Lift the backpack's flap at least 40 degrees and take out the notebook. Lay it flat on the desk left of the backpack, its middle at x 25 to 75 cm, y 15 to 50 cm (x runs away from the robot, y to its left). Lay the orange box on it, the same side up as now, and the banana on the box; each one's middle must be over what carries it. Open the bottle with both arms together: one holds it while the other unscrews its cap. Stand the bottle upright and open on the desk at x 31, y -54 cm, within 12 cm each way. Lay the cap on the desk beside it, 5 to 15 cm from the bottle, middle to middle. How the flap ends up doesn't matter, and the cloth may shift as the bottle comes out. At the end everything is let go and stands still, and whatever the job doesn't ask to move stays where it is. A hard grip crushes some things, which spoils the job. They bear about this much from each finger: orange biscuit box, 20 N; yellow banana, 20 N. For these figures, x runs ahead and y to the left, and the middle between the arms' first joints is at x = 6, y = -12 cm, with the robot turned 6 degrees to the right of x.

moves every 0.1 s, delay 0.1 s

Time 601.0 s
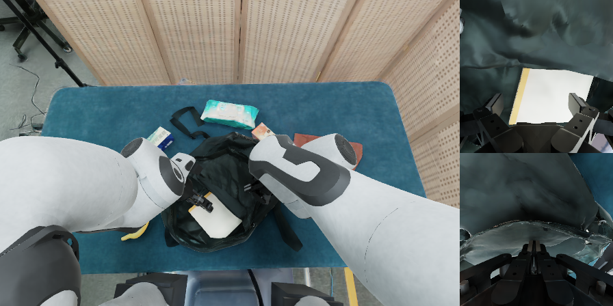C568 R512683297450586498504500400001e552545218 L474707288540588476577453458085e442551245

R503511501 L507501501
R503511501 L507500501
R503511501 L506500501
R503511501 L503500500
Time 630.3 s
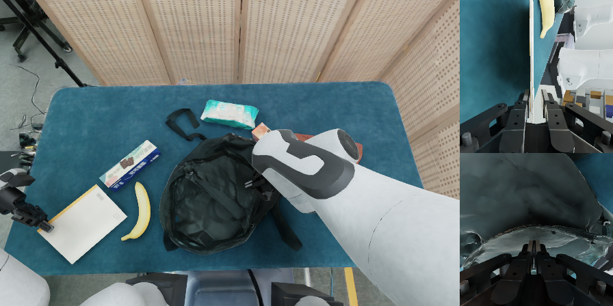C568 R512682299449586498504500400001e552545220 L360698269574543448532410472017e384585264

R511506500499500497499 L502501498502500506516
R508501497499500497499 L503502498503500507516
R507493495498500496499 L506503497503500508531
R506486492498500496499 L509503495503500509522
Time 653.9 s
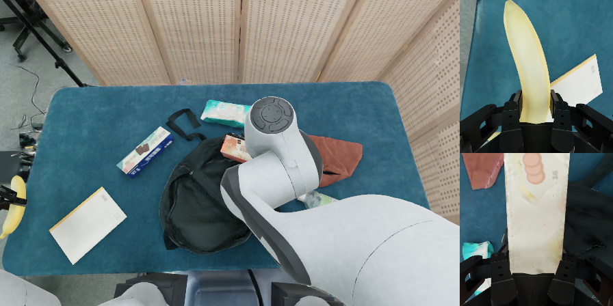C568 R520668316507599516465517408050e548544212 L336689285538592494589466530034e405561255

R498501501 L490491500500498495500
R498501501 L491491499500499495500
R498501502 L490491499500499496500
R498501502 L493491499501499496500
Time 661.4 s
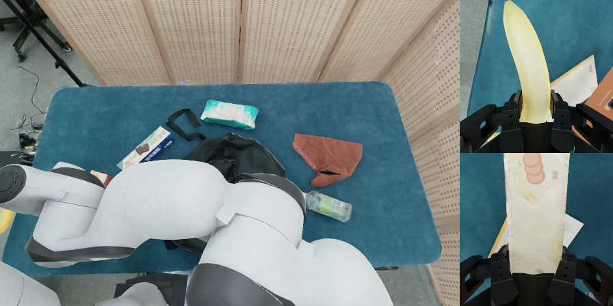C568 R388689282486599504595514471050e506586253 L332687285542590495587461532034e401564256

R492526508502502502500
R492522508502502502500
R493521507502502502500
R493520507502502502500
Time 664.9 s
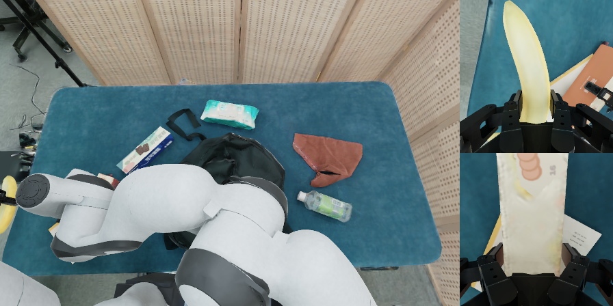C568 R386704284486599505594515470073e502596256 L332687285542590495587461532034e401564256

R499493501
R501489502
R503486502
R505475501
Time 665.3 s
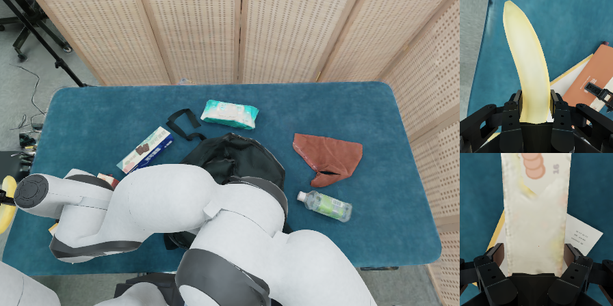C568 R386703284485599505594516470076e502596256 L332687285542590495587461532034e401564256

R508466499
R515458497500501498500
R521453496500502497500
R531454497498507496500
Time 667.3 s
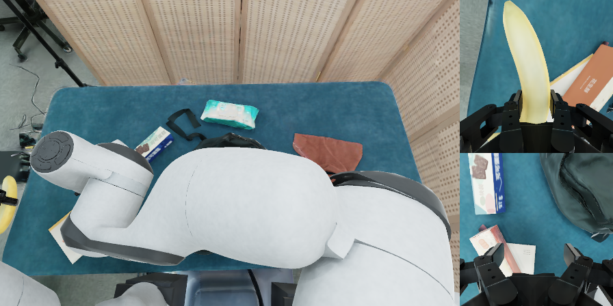C568 R425670291493600506574509433076e530560245 L332687285542590495587461532034e401564256

R553496492499515500500
R546495493500513500500
R549495496500512500500 L502499500
R551495496500513500500 L504499500501501501500
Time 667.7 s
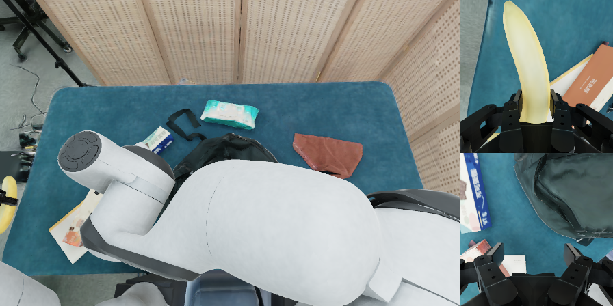C568 R437670290495600504566507426076e535555238 L332687285542590495587461532034e401564256

R555495497500514500500 L506498500
R546495497500511500500 L506498500
R547494497501510500505 L514494499501503504500
R548494497501511500505 L522491497502505506500
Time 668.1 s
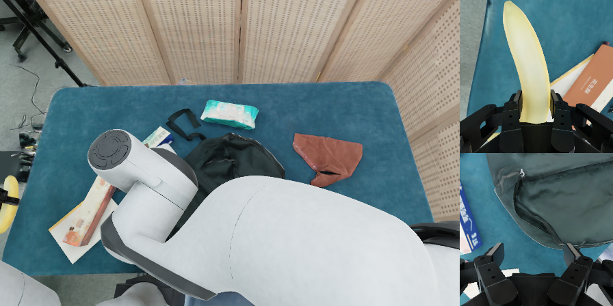C568 R450670290496600503558505418076e539550231 L332688285541591494587462531034e402563256

R552495497500512500500 L530487497502507508500
R544495498501510501500 L529486497503505506500
R546494499501510501500 L534484496503505506500
R547494498501511501500 L537483494503506508500
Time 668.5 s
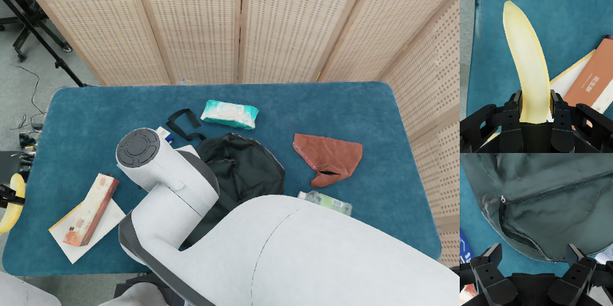C568 R462670290498600502550503413081e542547223 L337687286534594491592469524034e407559253

R552494498501512501500 L541483493503507509500
R543494498501510501500 L538485495504505507500
R544494498502510501500 L540484496505505507500
R546494498501511501500 L540484495505506508500
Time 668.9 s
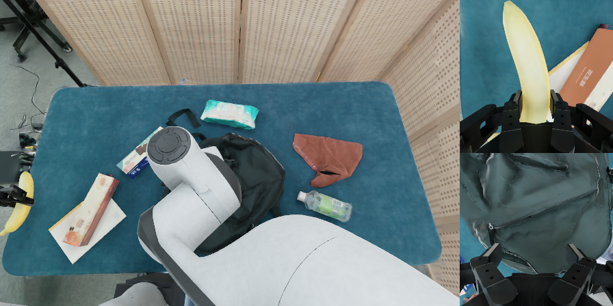C568 R475670290499600501541501409081e544546215 L346684285525596489596477516034e413552243

R550494498501512501500 L542484494504507509500
R542494498501510501500 L537486496505505507500
R543493498501510501500 L538485496505505507500
R544493497501511501500 L539485496505506508500
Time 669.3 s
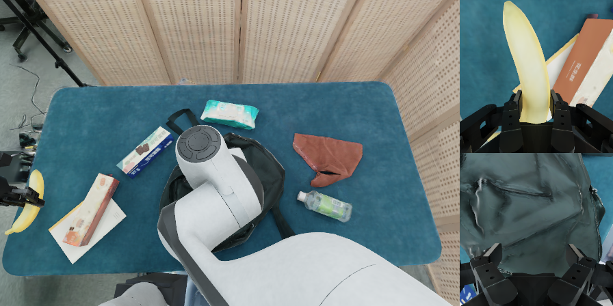C568 R487670291501600501532501405081e545545209 L355681285516598489599485508034e417547230

R549493496500512501500 L542485497505507509500
R541493496500510501500 L536487499505505507500
R542494495500510500500 L536489498505504506500
R543495494500511499500 L534492496505503506500
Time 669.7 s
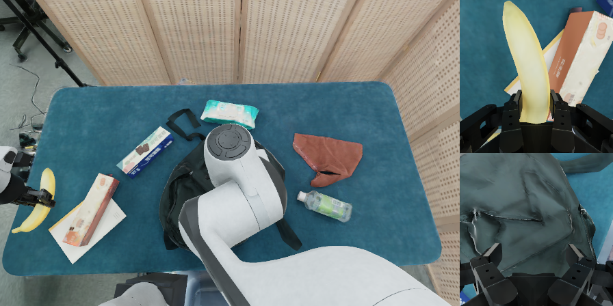C568 R500670292502600501522500403081e547544204 L365679284507599489600493500034e420545217

R548496494499513498500 L535494495504504507500
R538496494499511499500 L528495495504502505500
R539498494500512496500 L526499494504500504500
R541501494500513493500 L525502493503499502500
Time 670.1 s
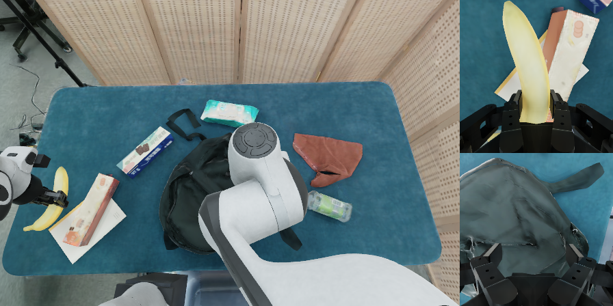C568 R512671292504600499513499401081e547544200 L374678285501600491600498494034e422544208

R546503494499515491500 L525505493502499502500
R550504495499516489500 L527507493502498502500
R551505495499517488500 L527508494502498502500
R549505495500517487500 L526508494502498502500
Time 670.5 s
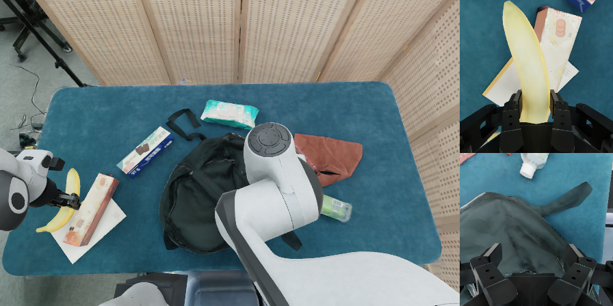C568 R525673291513599497501497400081e547544200 L382681284501600492600499494034e423545205

R548507495500517487500 L520506494
R547508495500517487500 L515503495
R546509496499517488500 L511501497
R545512497499516489500 L507499498
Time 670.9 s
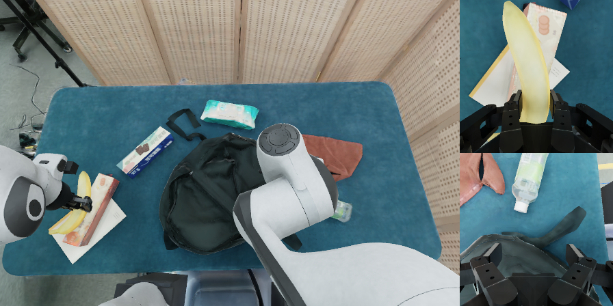C568 R540675291525597494486497401081e546544201 L388683282500600492600499494034e424545204

R544515497499515489500 L504498499
R538515498499513491500 L502497499
R535521498499512493500 L501497500
R533524499500510495500 L501497500
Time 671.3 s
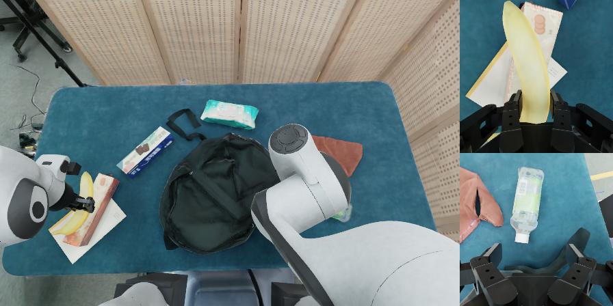C568 R554679290535593489474498403081e547544207 L390684282500600492600499494034e424545204

R527523501500508496500 L500498499
R522523503501507498500 L500498499
R518521503501506499500 L499499498
R515518505502505499500 L498500498
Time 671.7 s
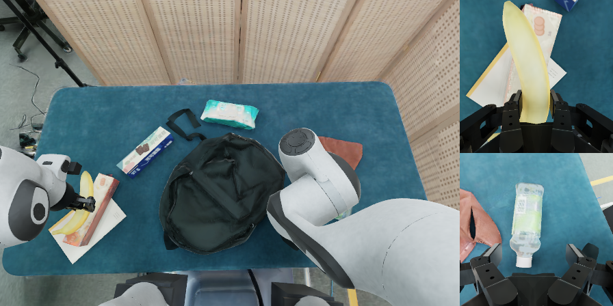C568 R563686289539591486469498405081e551545215 L390683282499600493600500495034e424545202

R512515505502505499500 L498500499
R510512506502505500500
R508509506502505500500
R508508506502504500500
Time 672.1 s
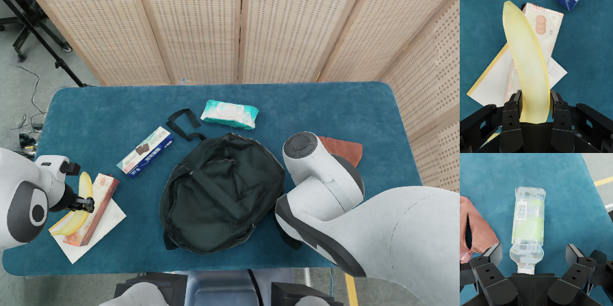C568 R567690289540590485467499406081e554545220 L390683282499600494600501496034e424545201

R508507506502504500500
R508508506502504500500
R508508506502504500500
R507506505502504500500
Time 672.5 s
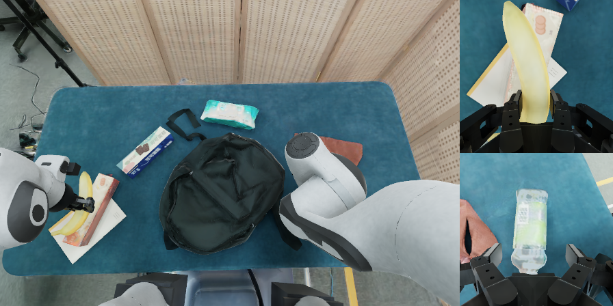C568 R569692290541590484466499406081e555546223 L390683282499600494600501496034e424545201

R504505505502504501500
R502503505502504501500
R502502505502503500500
R502501505502503500500
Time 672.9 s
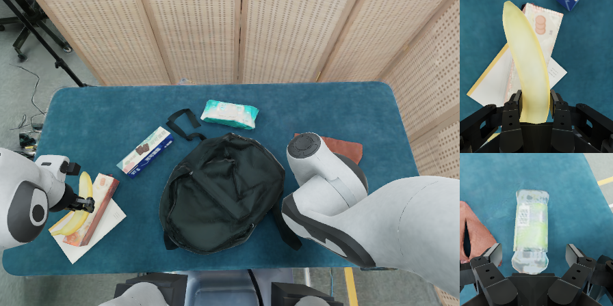C568 R570693290541590484466499406081e557546225 L390683282499600494600501496034e424545201

R502501505502503500500
R501501504502503501500
R500501503
hold
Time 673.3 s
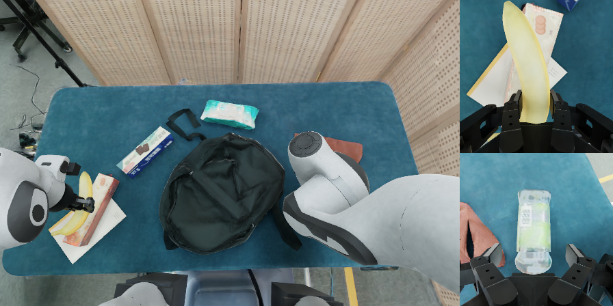C568 R571693291540590484463500407081e557546225 L390683282499600494600501496034e424545202

hold
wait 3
R502504498 L499504501
R505508497 L499507502
R510518495 L499513503
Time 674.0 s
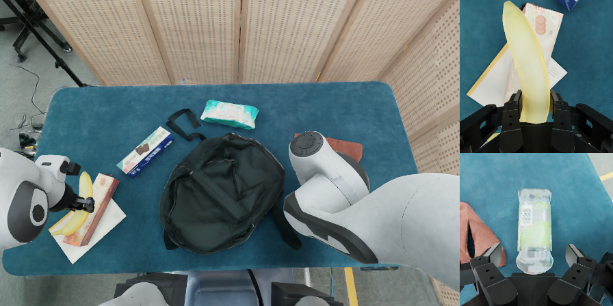C568 R571693291540590484463500407081e558547226 L390683282499600494600501496034e424545202

R513527492 L499517503499501499500
R514534491 L499519502
R514537490 L500518502
R511533491 L501516502
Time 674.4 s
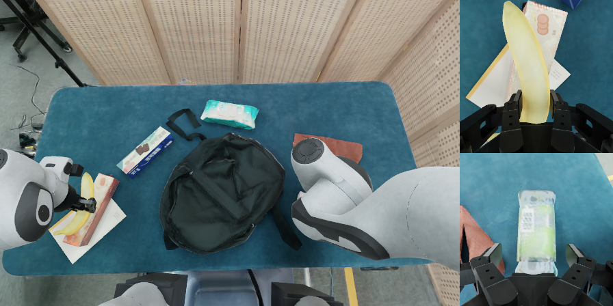C568 R575700290541590485464502407081e562548231 L389687282498600493600502495034e424544207

R510528494 L502514503
R507519499 L503511503
R505513501 L503508503
R504507502500500500493 L502505503
